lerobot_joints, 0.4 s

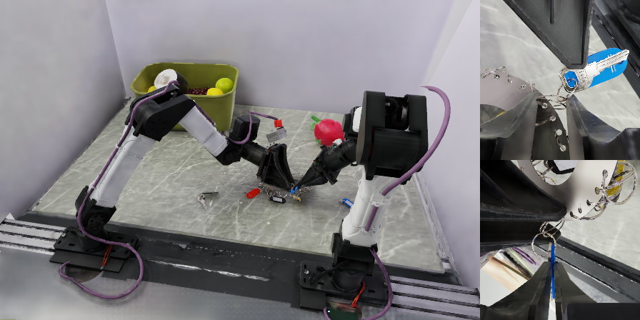R joints -2 87 51 -50 -42 22, 222 -190 102, 7 66 -74, -35 -68 -64, 4. L joints -45 133 76 42 70 0, 237 -162 79, -44 -89 -8, -88 41 25, 23. Camera -452 -143 705, 77 14 -62, 17 -98 0
{"right_j1.pos": -2.3, "right_j2.pos": 86.6, "right_j3.pos": 50.6, "right_j4.pos": -50.1, "right_j5.pos": -42.3, "right_j6.pos": 21.8, "right_grip.pos": 4, "left_j1.pos": -45.4, "left_j2.pos": 133.3, "left_j3.pos": 75.7, "left_j4.pos": 42.0, "left_j5.pos": 69.9, "left_j6.pos": -0.3, "left_grip.pos": 27}

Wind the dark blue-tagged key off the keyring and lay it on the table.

{"right_j1.pos": -2.2, "right_j2.pos": 86.6, "right_j3.pos": 50.6, "right_j4.pos": -50.0, "right_j5.pos": -42.9, "right_j6.pos": 21.6, "right_grip.pos": 0, "left_j1.pos": -45.5, "left_j2.pos": 133.4, "left_j3.pos": 75.2, "left_j4.pos": 42.5, "left_j5.pos": 69.9, "left_j6.pos": -0.4, "left_grip.pos": 40}
